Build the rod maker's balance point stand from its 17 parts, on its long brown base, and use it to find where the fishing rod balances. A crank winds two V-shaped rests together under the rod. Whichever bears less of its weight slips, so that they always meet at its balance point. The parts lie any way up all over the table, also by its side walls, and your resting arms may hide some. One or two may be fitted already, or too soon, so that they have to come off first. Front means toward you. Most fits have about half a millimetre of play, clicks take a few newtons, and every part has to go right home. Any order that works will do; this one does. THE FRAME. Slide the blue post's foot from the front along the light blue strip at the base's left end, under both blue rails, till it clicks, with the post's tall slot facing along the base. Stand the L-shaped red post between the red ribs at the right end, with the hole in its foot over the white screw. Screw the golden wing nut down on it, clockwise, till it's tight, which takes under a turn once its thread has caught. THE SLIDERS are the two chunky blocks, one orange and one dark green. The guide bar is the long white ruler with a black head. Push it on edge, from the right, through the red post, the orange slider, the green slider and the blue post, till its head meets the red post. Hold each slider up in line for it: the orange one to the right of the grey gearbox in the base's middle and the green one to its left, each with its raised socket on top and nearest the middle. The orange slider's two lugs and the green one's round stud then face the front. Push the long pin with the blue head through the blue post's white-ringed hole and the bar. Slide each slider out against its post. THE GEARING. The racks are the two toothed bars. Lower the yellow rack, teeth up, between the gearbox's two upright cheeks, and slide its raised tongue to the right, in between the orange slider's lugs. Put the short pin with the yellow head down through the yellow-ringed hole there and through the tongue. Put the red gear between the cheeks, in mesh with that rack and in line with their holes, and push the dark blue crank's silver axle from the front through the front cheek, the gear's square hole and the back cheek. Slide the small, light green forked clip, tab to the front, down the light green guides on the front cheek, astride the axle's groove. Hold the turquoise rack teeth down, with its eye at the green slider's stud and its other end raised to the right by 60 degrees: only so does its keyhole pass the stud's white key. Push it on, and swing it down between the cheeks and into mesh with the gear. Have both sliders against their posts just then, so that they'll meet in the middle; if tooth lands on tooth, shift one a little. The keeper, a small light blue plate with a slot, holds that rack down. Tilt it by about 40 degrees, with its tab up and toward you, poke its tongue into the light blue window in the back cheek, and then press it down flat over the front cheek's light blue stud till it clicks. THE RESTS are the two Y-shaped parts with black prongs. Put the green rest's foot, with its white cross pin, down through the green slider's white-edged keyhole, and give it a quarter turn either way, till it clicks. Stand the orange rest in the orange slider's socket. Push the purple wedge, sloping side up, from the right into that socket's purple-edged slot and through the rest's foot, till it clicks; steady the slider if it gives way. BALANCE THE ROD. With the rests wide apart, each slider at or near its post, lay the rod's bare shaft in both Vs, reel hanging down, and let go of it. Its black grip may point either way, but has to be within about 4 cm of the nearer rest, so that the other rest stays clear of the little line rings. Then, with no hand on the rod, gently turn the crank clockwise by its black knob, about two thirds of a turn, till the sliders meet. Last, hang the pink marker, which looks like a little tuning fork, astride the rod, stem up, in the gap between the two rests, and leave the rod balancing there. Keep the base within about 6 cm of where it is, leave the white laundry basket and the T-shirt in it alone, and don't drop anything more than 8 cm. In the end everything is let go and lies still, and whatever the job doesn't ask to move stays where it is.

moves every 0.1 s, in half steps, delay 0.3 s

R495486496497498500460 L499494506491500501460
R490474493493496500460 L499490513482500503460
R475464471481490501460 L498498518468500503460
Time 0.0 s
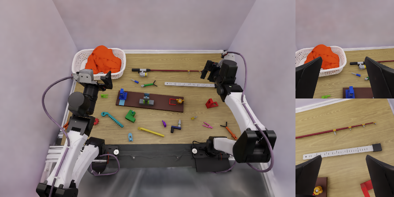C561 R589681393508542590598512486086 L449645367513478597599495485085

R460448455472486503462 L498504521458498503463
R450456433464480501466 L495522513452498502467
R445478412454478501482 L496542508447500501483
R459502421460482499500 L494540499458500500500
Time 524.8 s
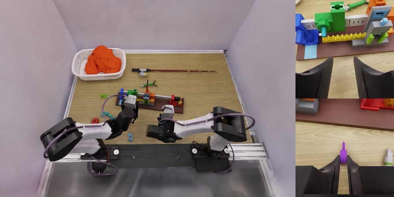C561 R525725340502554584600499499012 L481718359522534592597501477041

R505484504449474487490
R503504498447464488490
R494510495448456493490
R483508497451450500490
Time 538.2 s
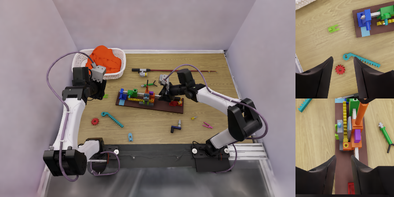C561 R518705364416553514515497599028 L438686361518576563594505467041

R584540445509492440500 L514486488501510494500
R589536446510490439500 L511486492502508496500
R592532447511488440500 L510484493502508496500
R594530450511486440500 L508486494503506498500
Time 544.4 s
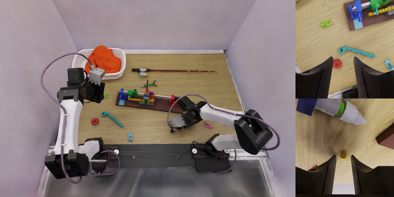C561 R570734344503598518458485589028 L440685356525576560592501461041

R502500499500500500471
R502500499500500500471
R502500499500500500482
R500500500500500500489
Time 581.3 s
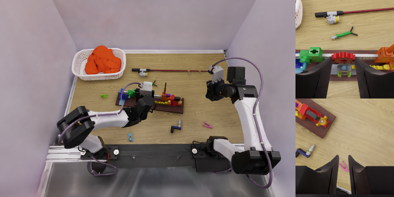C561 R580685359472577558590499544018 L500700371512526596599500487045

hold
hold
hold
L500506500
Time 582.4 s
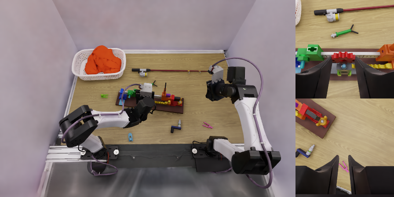C561 R580685359472577558590499544018 L500704370512526596599501487045

L500510500
L500506500
L500504500
hold
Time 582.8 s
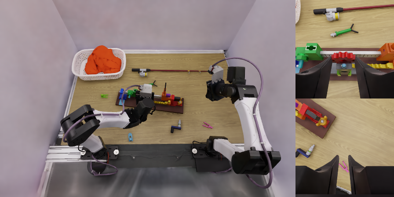C561 R580685359472577558590499544018 L500705370512526596599500487045

L501504502
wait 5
L502506499498500504490
L502512499
L502520499497500507490
L500526500
L498530501
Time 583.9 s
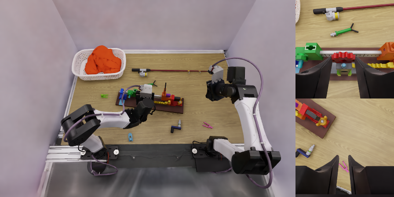C561 R580685359472577558590499544018 L500706370513526596599501487045

L497532500
L497522500
L497522500
L497520500
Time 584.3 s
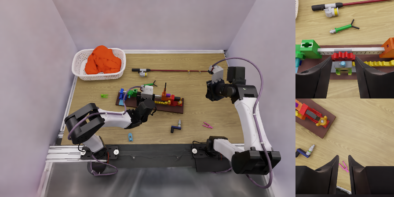C561 R580685359472577558590499544018 L500710370512528595599504486045

L497522500
L497516500
L497514500
L496514501
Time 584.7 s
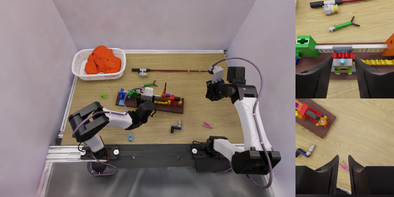C561 R580685359472577558590499544018 L500714370512528595599503486045

L496512501
L496512501
L496514498500500503490
L496512498
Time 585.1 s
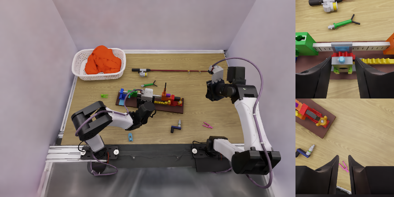C561 R580685359472577558590499544018 L500716370513527595599503486045

L496510498
L495510496
L495510496
L495510496
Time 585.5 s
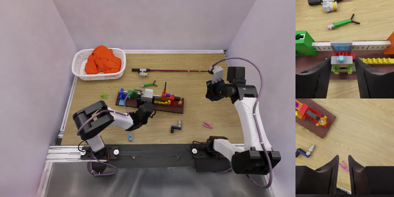C561 R580685359472577558590499544018 L501716371513527596599503486045

L493510497
L493510497
L493510497
L493510497
L494510499
L496508498
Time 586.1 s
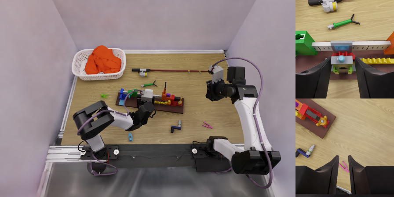C561 R580685359472577558590499544018 L501716371513526596599503486045

L496508498
L496508498
L497504500498500501518
L502500499500500500518
R514490502500504500500 L502500499500500500517
R530480504500506500500 L507486503
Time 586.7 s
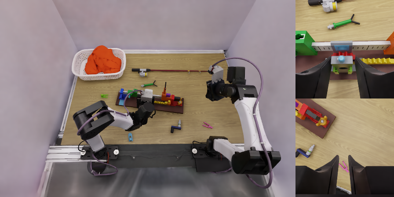C561 R580685359472577558590499544018 L501716371513526596599503486045

R558482505501512502500 L512472506507500490500
R582482505503518500500 L513468508508500487500
R581488504503516500500 L514468510508500487500
R565496498503510500500 L513456498508500487500
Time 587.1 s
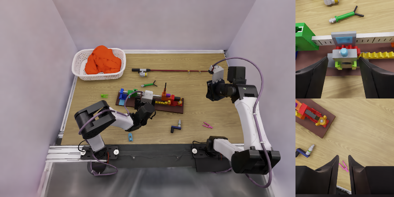C561 R582685359473577558590500543018 L499721369511530595599508486061

R550502498506504501500 L512448486508500487500
R530500498 L509438471508500487500
R516500498 L504432460508498487500
L511432453502500496500
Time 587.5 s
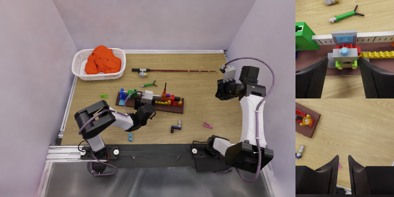C561 R595685359480576561595500532018 L499720369512530594599508485061

L518438450496502505500
L541442458490510517500
L561436469489518523500
L568440478486522529500
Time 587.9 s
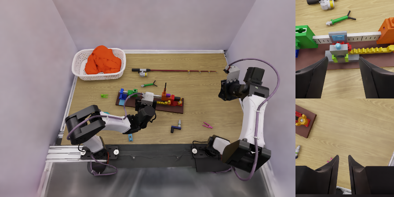C561 R597685359480576562595499532018 L502712361517530594598507480061

L568454478484528533500
L568470478482534540500
L567484477480538544500
L563488475478542545500
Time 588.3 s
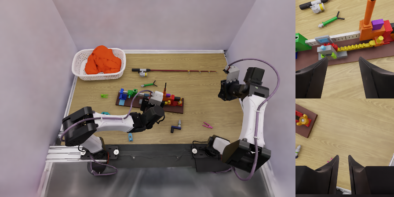C561 R597685359478575562594500533018 L512703357522536591595514471061

L564486472479542542500
L562486470477544541500
L560488470479544539500
L556492468476546539500
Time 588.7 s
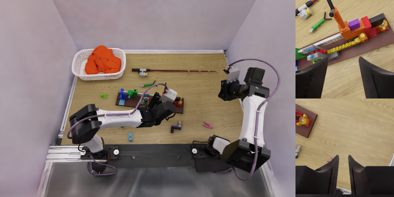C561 R597685359478575562594500533018 L521702355528548583586526456061

L552494466478546538500
L549494465476548535500
L547496462477548533500
L544500461476550532500
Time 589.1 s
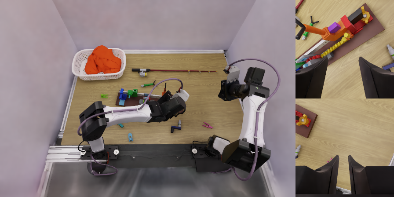C561 R597685359478575562594500533018 L531701352533565569568535435061

L541502461475550530500
L539504458474550529500
L535506456473550527500
L531508454470550524500
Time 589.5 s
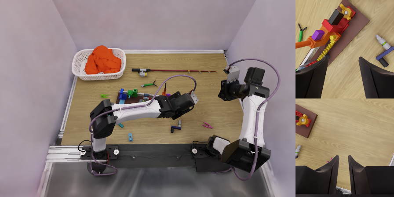C561 R597685359478575562594500533018 L538703348534577553547535419061

L528512453467550523500
L526516450466550522500
L522518448465550520500
L517526444463550517500
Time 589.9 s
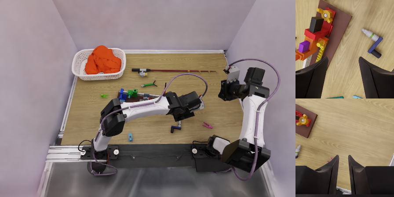C561 R597685359478575562594500533018 L543706343533588534524527407061

L515530442462550515500
L512534447465544510500
L509532454472538505500
L505526462477530502500
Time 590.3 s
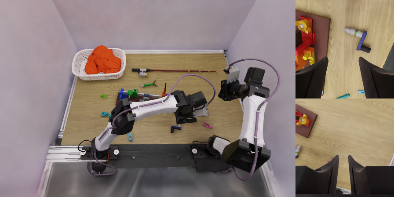C561 R597685359478575562594500533018 L547711336528595512501512401061

L506516471480524500500
L505514477484518499500
L502516482487514499500
L501512487490510497500
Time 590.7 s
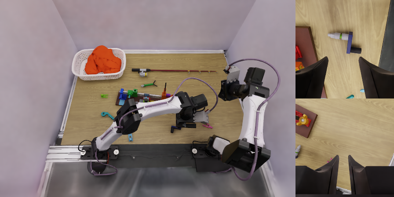C561 R597685359478575562594500533018 L548717331526597498487501401061

L499514488492508499500
L501514492493508497500
L508510494494506495500
L509508496495506493500
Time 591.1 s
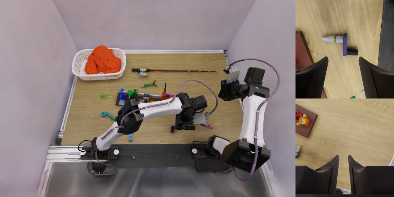C561 R597685359478575562594500533018 L546720329523597493483497401061

L509506496495506493500
L510500497495504493500
L510496497495504493500
L510494497495504493500
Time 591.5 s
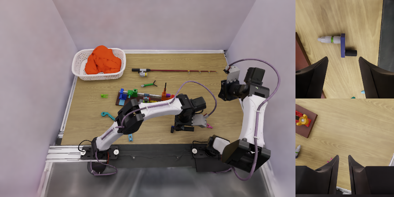C561 R597685359478575562594500533018 L546722328522597492482496402061

L510496497495504493500
L509496499498504494500
L506496501
L504496502
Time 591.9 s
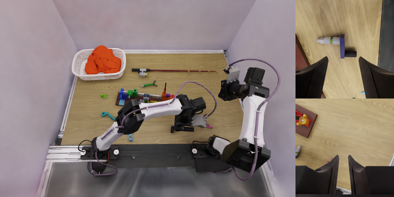C561 R597685359478575562594500533018 L546722328523597490481495402061

hold
L498496501
L498496501
hold
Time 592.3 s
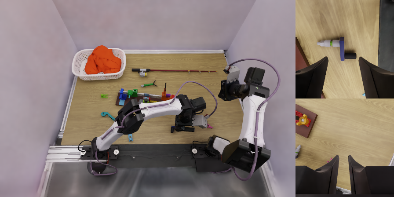C561 R597685359478575562594500533018 L547722328525596489480495402061

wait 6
L497514502500498500463
L495528503499498498463
L496528505499498498474
L502522506
L512512506501498492500
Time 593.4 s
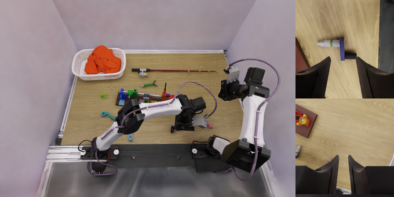C561 R597685359478575562594500533018 L546725328524597489480494402026

L511514502503500493500
L508512501
L511506502
L510506500
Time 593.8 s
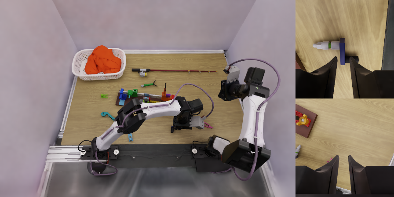C561 R597685359478575562594500533018 L545730328523597489481493402025

L507508500
L504512499
L507508500
L508500501
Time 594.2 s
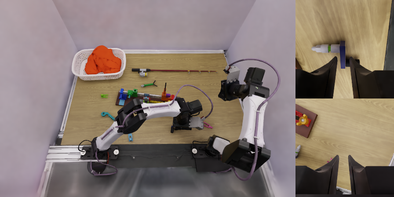C561 R597685359478575562594500533018 L545732328524597489481494402025

L508496501
L507496500
L506496501
L504496499
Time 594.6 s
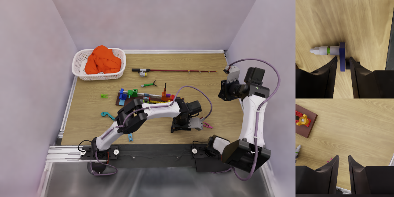C561 R597685359478575562594500533018 L545733328524596489481494402025

L504496499
L504498499
L502498499
L502498499
hold
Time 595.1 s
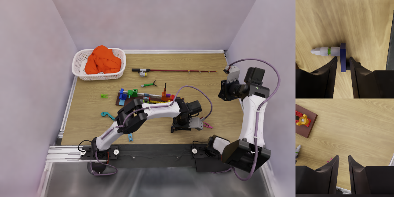C561 R597685359478575562594500533018 L546733328525596490481494402025

hold
L502498499500500500475
L502498499499500498475
L500498500500500500485
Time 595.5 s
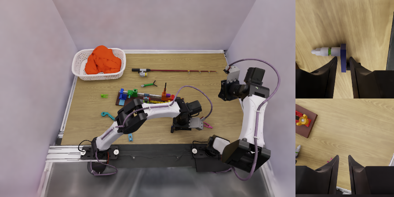C561 R597685359478575562594500533018 L546733329525596490481495402025

L500498500500500500491
L500498497500500500491
L502498499500500500491
hold
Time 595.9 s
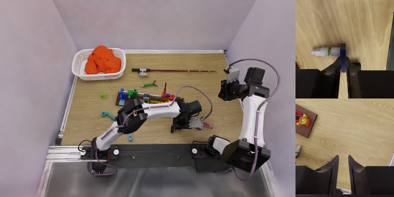C561 R597685359478575562594500533018 L546733329525596490481495402009

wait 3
L500490500
L500482500
L500474500
L499466498
L503468500
L503472500
L503476500
L503478500
L504478502
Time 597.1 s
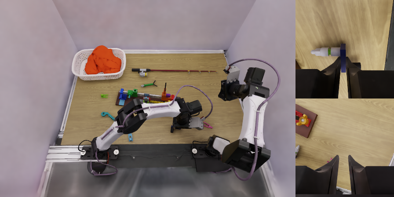C561 R597685359478575562594500533018 L545732328524596489481494402009

L504478502
L504480502
L503484500
L501492502
